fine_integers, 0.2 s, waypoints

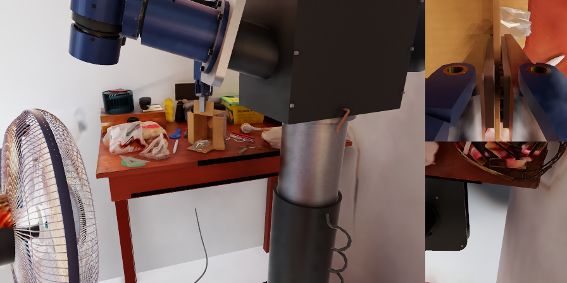R 333 -426 259, 2 1 -100, 0 -100 -1, 75. L 448 67 158, -6 8 -99, -57 82 10, 2. Camera -552 466 405, 86 -38 -33, -40 -92 0
33258,-42597,25921,-31328,-56,-280,7518,44752,6735,15796,9321,-29643,-1487,209

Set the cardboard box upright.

33256,-42599,25925,-31321,-26,-292,7518,40007,10959,19109,10854,-29973,2819,99
